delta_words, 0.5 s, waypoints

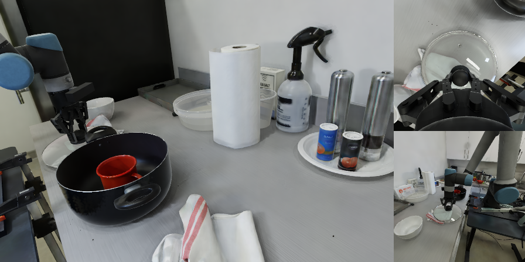R -417 324 731, 0 100 6, -27 5 -96, 42. Camera 387, -4 43 90, 100 10 0

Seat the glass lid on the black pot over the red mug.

R left 17 up 82 away 17 tipaway 0 close 40
